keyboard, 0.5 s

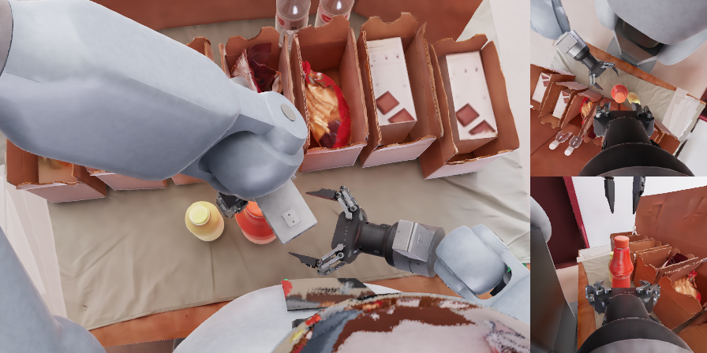R 54 987 114, -81 54 24, 28 0 96, 103. L -12 816 135, 0 100 1, -85 1 -53, 63. Camera 1170, 0 98 19, 100 0 0

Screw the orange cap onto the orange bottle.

R> d14 r9 s4 L> s1
